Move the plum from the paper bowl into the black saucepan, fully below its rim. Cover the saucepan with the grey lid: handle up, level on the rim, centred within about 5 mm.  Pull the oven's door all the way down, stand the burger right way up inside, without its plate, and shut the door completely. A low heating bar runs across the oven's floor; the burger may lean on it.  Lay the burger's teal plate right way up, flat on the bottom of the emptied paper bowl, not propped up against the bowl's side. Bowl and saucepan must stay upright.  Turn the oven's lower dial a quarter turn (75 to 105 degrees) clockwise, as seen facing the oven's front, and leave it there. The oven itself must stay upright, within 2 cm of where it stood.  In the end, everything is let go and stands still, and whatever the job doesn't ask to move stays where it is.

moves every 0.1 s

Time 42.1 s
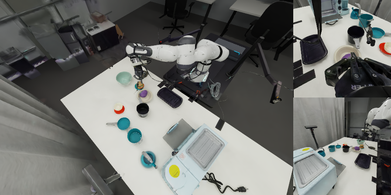C558 R489709416525558423404501471000e566626414

R499505514499506500540
R498511528499512500540
R497514533499514500540
R495518540500517501540
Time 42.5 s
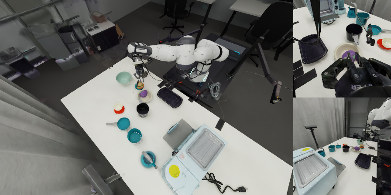C558 R489712422518557420402502479025e566627415

R494519543500518501540
R494518537500516501540
R494518538500517501540
R494519536500517501540
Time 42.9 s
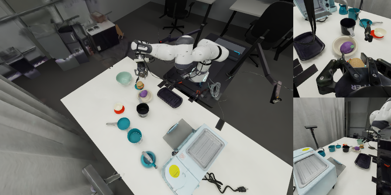C558 R488716434505558418400501495059e564628417

R494518533500516501533
R495514522499512500524
R495513518499511500516
R494512515499510500507
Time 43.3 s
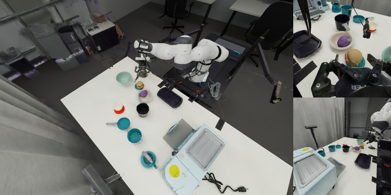C558 R487719442494558418400500506088e563629419

R494512514499509500500
R494511513499508500500
R495510512499508499500
R495509511500507499500
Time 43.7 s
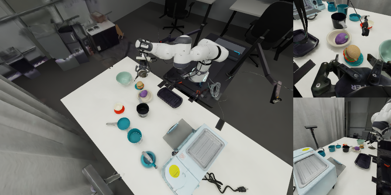C558 R487722446489557419401499512088e562629421

R495508509500507499500
R494508508499507499500
R494508508499507499500
R495508506499506499500
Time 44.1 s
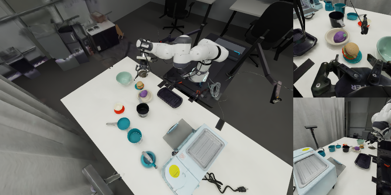C558 R486723449486557419401498516088e562629421

R495506504499505498500
R495505502499504498500
R495505500499503498500
R495505500499503498500
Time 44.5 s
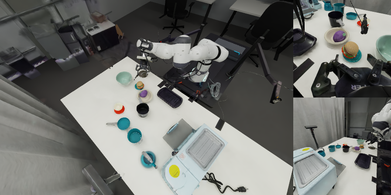C558 R486723450485557419402498517088e562630421

R495504500499503498500
R495503500
R495500499
R496497499
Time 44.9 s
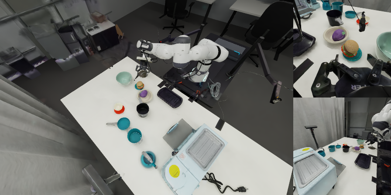C558 R486725450484558420402500520088e561630422

R496495499
R498495499
R499496499
R501498499
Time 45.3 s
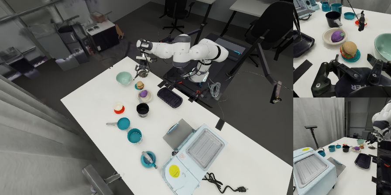C558 R484724450483557419402500520088e561629423

R502500499
R503502500
R504502500
R503502501
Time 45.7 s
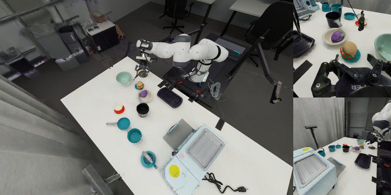C558 R485724450483556419402500520088e561629423

R503501501
R502501501
hold
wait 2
R497506491499503496500
